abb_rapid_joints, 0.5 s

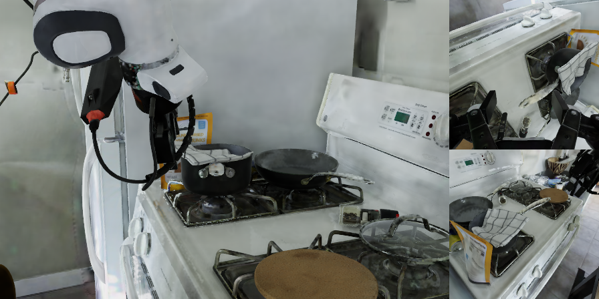R joints 9 -43 -3 -158 31 133 11, 390 118 203, 29 46 -84, 30 79 53, 78. Camera 163 -655 417, 37 89 -26, 92 -39 0
MoveAbsJ [9.0,-42.8,-3.0,-157.9,31.0,132.7,10.8], vmax, fine, tool0;
g_MoveTo 77.8;

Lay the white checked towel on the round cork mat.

MoveAbsJ [41.4,-20.1,-21.3,-152.4,99.5,152.4,-40.3], vmax, fine, tool0;
g_MoveTo 78.2;
